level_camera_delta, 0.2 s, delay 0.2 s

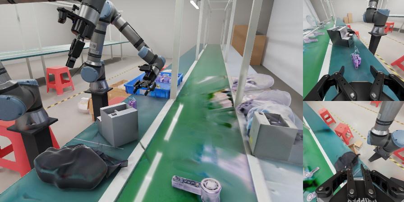R -304 128 696, -34 87 -35, -50 15 85, 31. L -73 381 1093, -45 56 -70, -82 5 57, 87. Camera 477, 0 36 93, 100 -1 0

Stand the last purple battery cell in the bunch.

R500500500500500500501 L506473508500501499499
